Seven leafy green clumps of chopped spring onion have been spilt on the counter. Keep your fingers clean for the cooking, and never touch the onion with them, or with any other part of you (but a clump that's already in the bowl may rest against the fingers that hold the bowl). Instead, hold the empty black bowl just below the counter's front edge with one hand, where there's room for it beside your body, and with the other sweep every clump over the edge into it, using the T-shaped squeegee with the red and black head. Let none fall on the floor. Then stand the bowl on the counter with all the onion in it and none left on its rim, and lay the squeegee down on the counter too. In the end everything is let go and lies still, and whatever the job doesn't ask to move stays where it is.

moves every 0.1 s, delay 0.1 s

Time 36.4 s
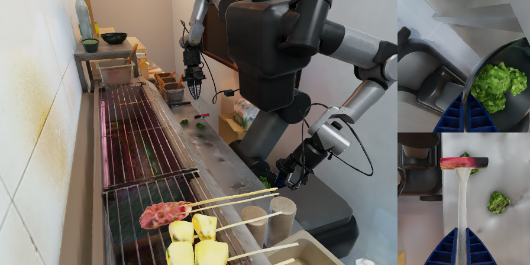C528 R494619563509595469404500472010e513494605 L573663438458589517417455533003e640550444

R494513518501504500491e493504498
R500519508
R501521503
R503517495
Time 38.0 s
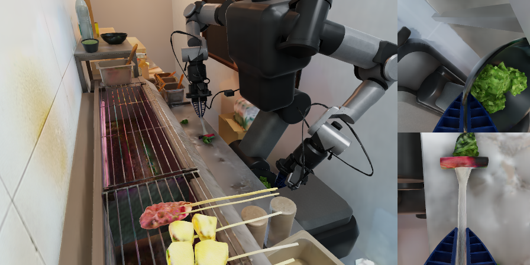C528 R502629521509595471405500469009e494529597 L573663438458589517417455533003e640550444

R508498438498488500491
R505498436498484500491
R506498437499480500491
R504498438499477501491e478527433
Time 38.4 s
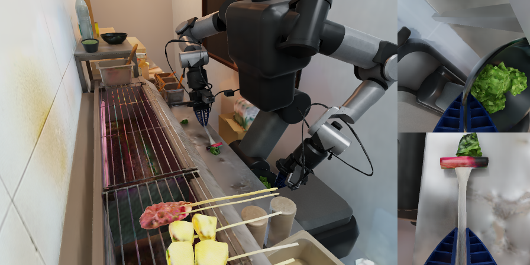C528 R505629497517595473414501449009e485545578 L573663438458589517417455533003e640550444

R504499440499475501491e483518431
R504499453499480500491
R503499467500485500491
R501500486501493500491
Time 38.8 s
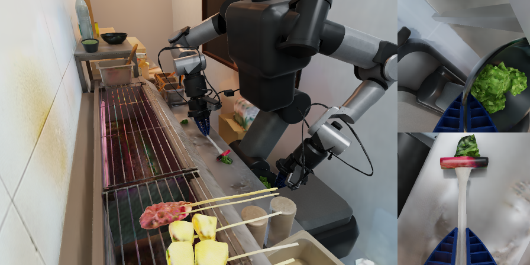C528 R507629478524595478433500426009e479551558 L573663438458589517417455533003e640550444

R500499495
hold
hold
hold
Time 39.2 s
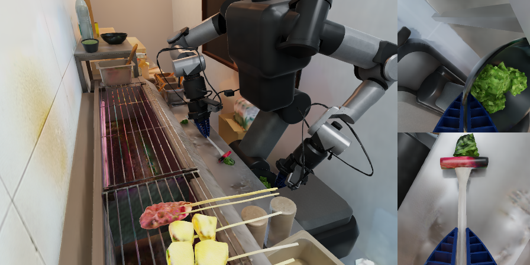C528 R507629477524595479434500425009e478551553 L573663438458589517417455533003e640550444

R502499490500493500491
R504498480500487501491
R507498470500483501491
R510499466500481501491e497489451
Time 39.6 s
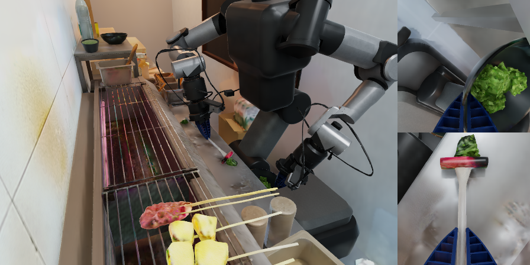C528 R509628470527595483447500415009e478550544 L573663438458589517417455533003e640550444

R516499468500484501491e500488453
R520499473500488501491
R527500480500493500491
R529500485
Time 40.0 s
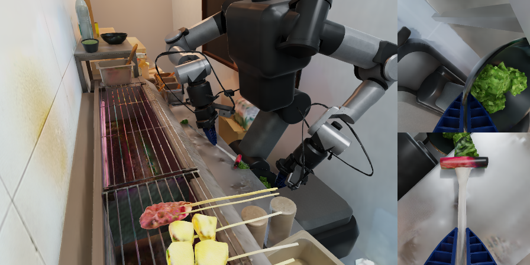C528 R517628459529595488462500407009e478548528 L573663438458589517417455533003e640550444

R531500488e506494476
R532500488e506492475
R526494490
R522488491
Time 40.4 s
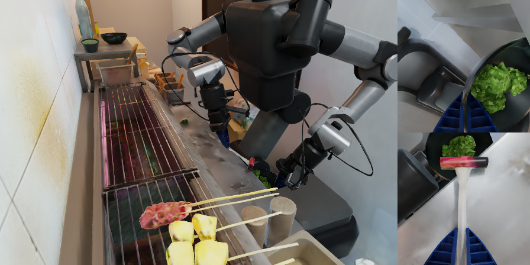C528 R529628455529595489462500407009e480546521 L573663438458589517417455533003e640550444

R503480502
R486475512499500500491e484476513
R470482532499504501491e476476538
R466491548500507501491
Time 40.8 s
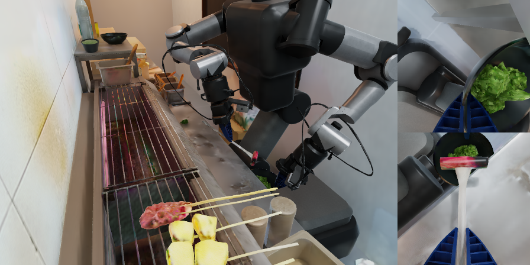C528 R525619460529595487461499408009e477541527 L573663438458589517417455533003e640550444

R466498559501508500491
R468498560500508500491
R468499561500507500491
R468499560500507499491
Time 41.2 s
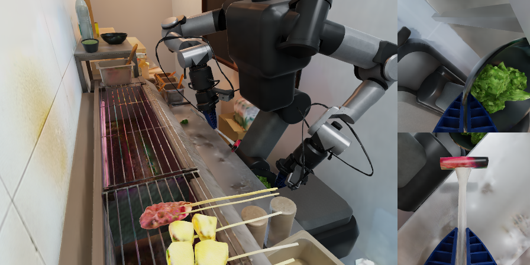C528 R511619484527595485451500413009e473535553 L573663438458589517417455533003e640550444

R468499560500508499491
R467499560500509500491e523484572
R467500560500509500491e529483566
R468500560500509500491
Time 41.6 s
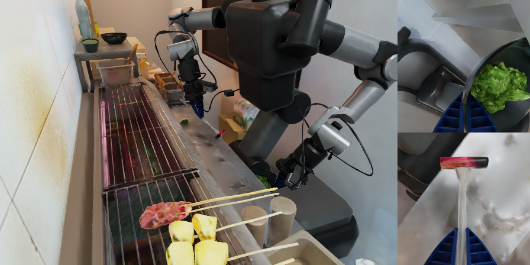C528 R498618508525595482443500418009e480526580 L573663438458589517417455533003e640550444

R467500561501510500491
R465501562501510500491
R465501561501510500491
R465501562501510501491
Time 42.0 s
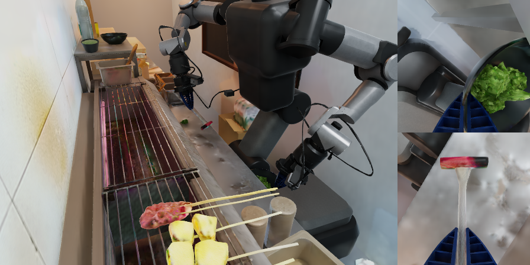C528 R486618532524595479434500425009e492516596 L573663438458589517417455533003e640550444

R465501562501509501491e525483519
R465502563501509500491e520489514
R466502562501510500491
R466502563502510500491
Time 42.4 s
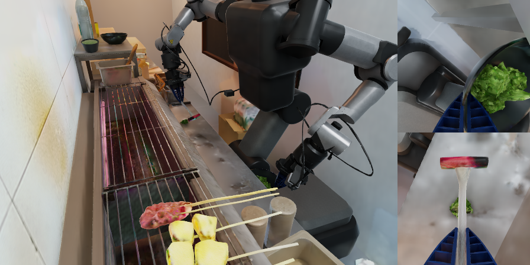C528 R472618555521595476426499433009e499510602 L573663438458589517417455533003e640550444

R471501555501508500491
R474501548501507501491
R480501537501506500491
R485501529501505500491
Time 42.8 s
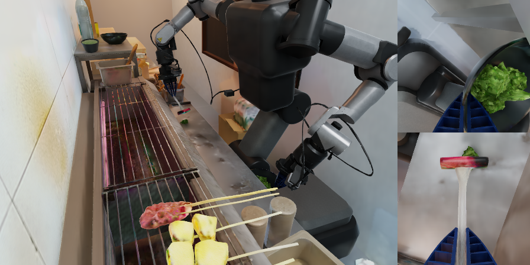C528 R462619575519595475420500440009e501510603 L573663438458589517417455533003e640550444

R492501514
R497501505
hold
hold
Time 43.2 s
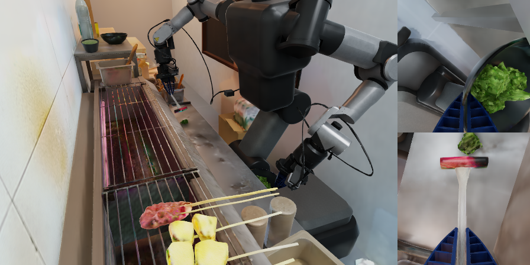C528 R460619578518595475419500442009e500511603 L573663438458589517417455533003e640550444

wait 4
R497505499502498502491
R494511497504496503491
R497514493503497503491
R500516494502498502491
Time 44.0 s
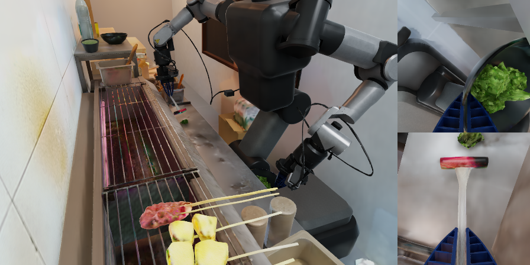C528 R458622578515597480420500439009e500513603 L573663438458589517417455533003e640550444

R506512492
R509509488
R515505484499501499491
R520504482498502498491
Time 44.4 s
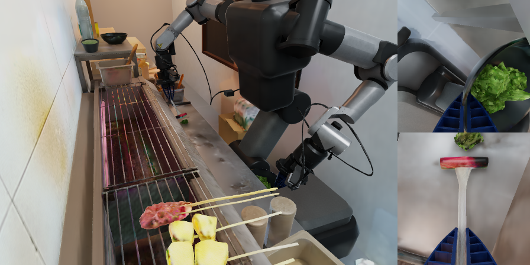C528 R461626573515597480420500440009e499513603 L573663438458589517417455533003e640550444

R528503476498505498491
R534502470498508498491
R541501463498508499491
R541500460499508499491
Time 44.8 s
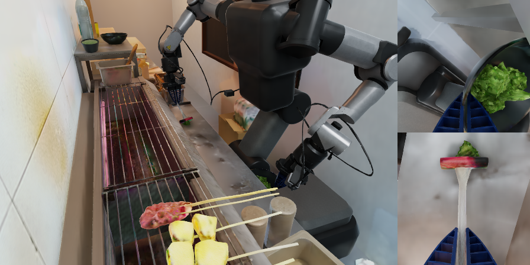C528 R472627562513596476414499449009e501511604 L573663438458589517417455533003e640550444

R542499456499507499491
R539499454499507499491
R536498451499506499491
R533498449498504500491
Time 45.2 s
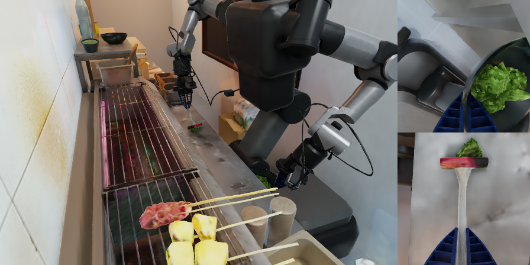C528 R487628545511596476408500460009e501514603 L573663438458589517417455533003e640550444

R531498447498502500491e492536496
R530498447499502499491e490546492
R527498445498502499491
R525498445
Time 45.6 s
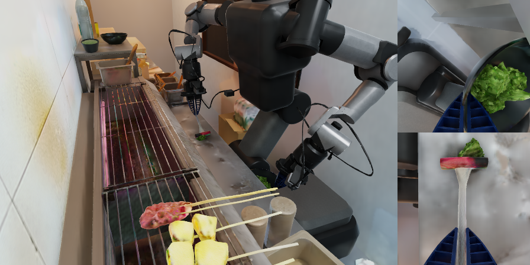C528 R498628525510596476406501465009e496528598 L573663438458589517417455533003e640550444

R521497443498497500491
R520497443498495500491
R516498442498491500491e481544449
R512499442499487500491e480534441
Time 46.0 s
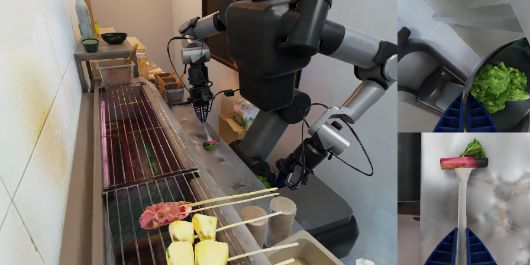C528 R505627503511596475409500459009e488546582 L573663438458589517417455533003e640550444

R509498442499482500491
R507498443499479500491
R504499455500483500491
R503499467500486501491e485489457
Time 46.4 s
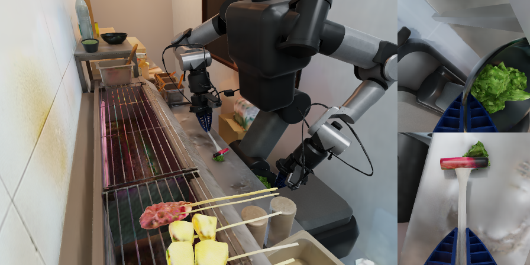C528 R508627482518596478422500437009e481553562 L573663438458589517417455533003e640550444

R501500484500492501491e489487477
R498500495
hold
hold
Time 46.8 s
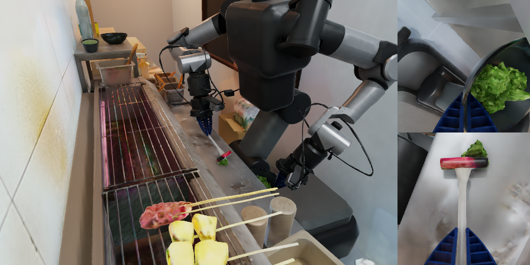C528 R508627478519596479426500432009e478551554 L573663438458589517417455533003e640550444

hold
R491500499500498500491
R482500498500495500491
R479499484500490501491
R484499470501485502491e490483461
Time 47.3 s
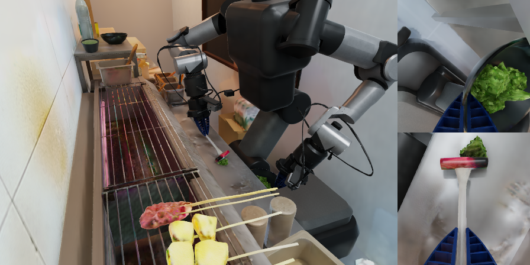C528 R504627476521596482433500426009e477549549 L573663438458589517417455533003e640550444

R494498463500481502491e493482451
R498499465500479502491
R511501467500481499491
R519503468499484497491
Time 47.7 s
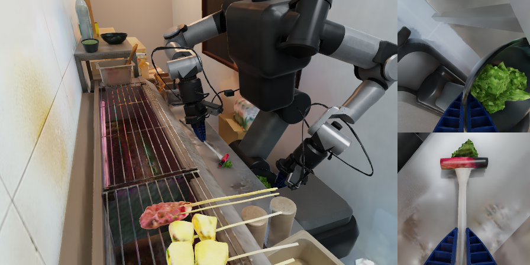C528 R504627462525596488457500410009e476545534 L573663438458589517417455533003e640550444

R526503475499489497491
R528503481499494498491e507496474
R530501487500497499491e505493479
R527501490
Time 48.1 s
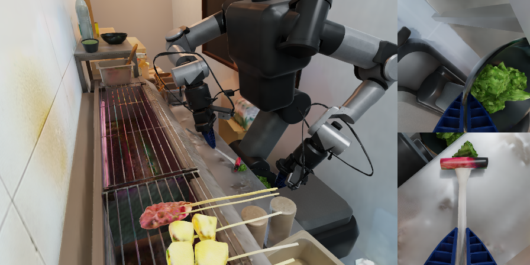C528 R515628454529595490466500406009e479546522 L573663438458589517417455533003e640550444

R529500490
R531499490
R530499490
R530500490e508495481
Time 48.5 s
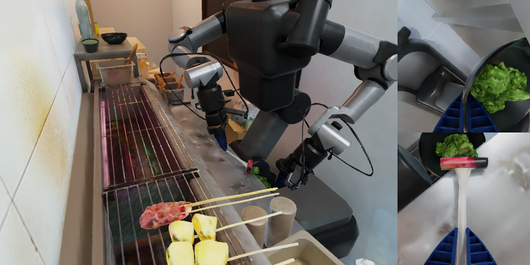C528 R526628449529595490467500406009e482545515 L573663438458589517417455533003e640550444

R521490494e503487486
R511479497
R498478500
R490482502
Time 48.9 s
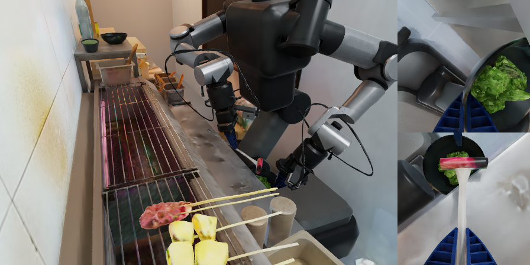C528 R532622448530595490467500406009e483541511 L573663438458589517417455533003e640550444

R490491502
R497496500e496492501
Re498493499
hold
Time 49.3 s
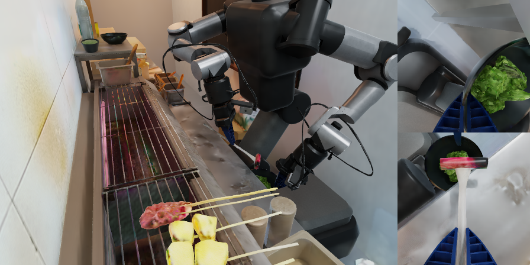C528 R530620448529595490467500406009e481539512 L573663438458589517417455533003e640550444

hold
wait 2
R495501507499504498491 L506505502
R489502513498507497491 L513510504
R482504521498511495491 L522509506
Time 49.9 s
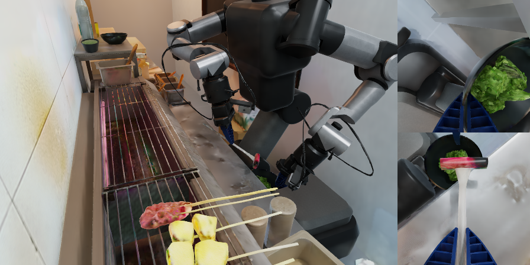C528 R527620451530594487462499407009e479539519 L575665438458589516417455533003e640549443

R481505527498514494491 L526505506
R474509538496520492491 L529493504501501500497
R471511546493525489491 L528483502
R471516551492527487491 L520471497500502499497e509466494
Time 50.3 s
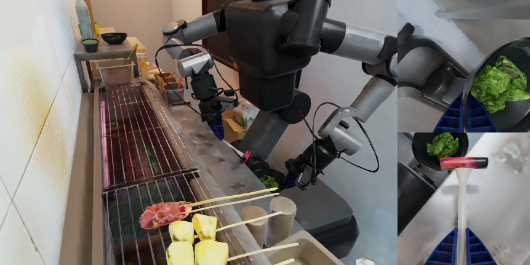C528 R517622464535589471439498421009e476542543 L585663439457589517418454534003e643541439

R476518549490526487491 L511462495500503499497
R484527543487524487491e536517589 L504456490500504500497
R491534539485523487491e545520575 L503454490500505499497
R498541531486519487491 L495455486500507499497
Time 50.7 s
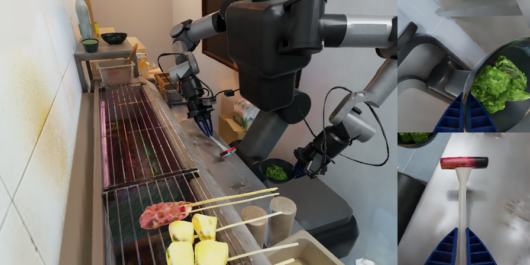C528 R510631480536573442416498445009e484547576 L587646436458589519419454537003e645527435

R499542523488514490491 L488457482500508500497
R498529512493509495491 L490475488499505500497e498482491
R498521507497506497491e522519507 L480487486499505500497e498502488
R499516502497503498491 L464490478500506500497
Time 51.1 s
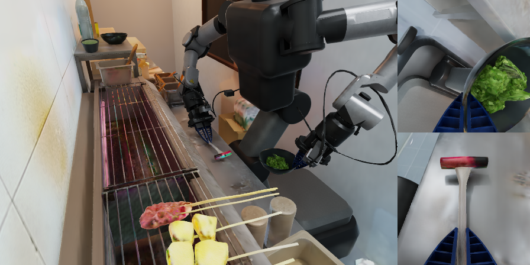C528 R510643486534563430410499456009e496555586 L583635432461589523422455543003e644520427

R500511501498502498491 L450491469499509502497
R500505501 L450495471499510501497
R500503502 L449497472499509501497
R500503502 L449498472498508502497e475533459
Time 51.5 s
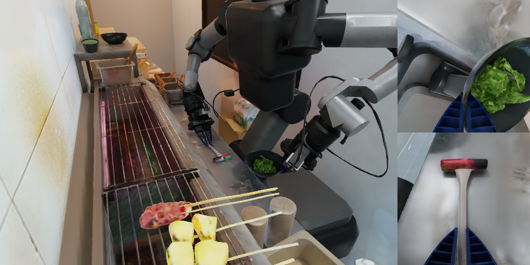C528 R510645485534560428410500457010e500559587 L564632421464589528427455551003e638529413

R500503502 L450501472499508502497e471532461
R500503502 L451502473499508501497
R500503502 L462508480499506501497
R500503502 L474514487500504501497
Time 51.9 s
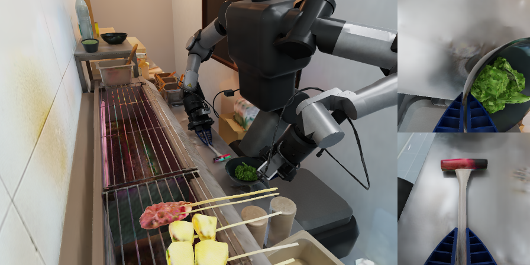C528 R510645485534560428410500457010e500559587 L546634411465589530433454559003e628540399

R500503502 L489516495
R500503502 L495513497
R500503502 L498507500
R500503502 L498502500
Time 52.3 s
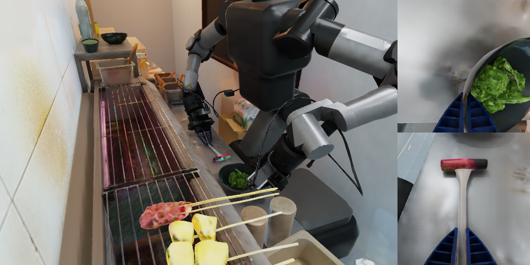C528 R510645485534560428410500457010e500559587 L543639409466589531434454560003e623544396

R500503502
R500503502
R500503502
R500503502
R499503502
R499503502
R500503502501500500514 L501501499499500500514
R500503502501500500507 L501501498500500500506
R499501502501500500512 L502500499500500500507
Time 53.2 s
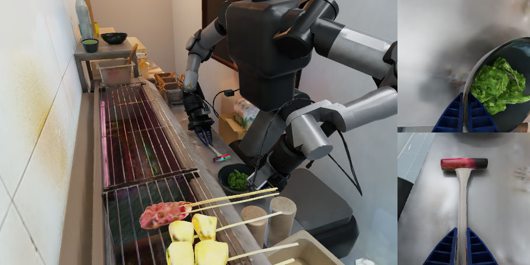C528 R510646486534561428410500457018e500559587 L543639409466589531434454560011e623545396

R499497501500500500506 L503499498
R499488503500500501509 L505493496
R498481504500500501505 L506487495
R497471507499500500505 L510478492
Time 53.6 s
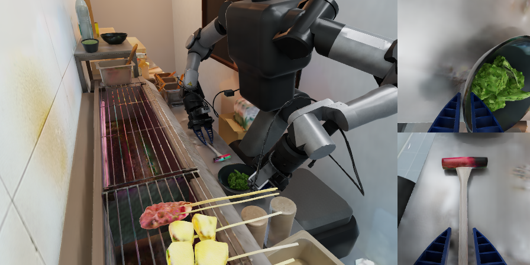C528 R510642487534561428409500458027e499555589 L544637408465589530434454559011e624542397

R496465509 L513472490
R495466509 L514471489
R496469508 L514472489
R497478505 L511479492
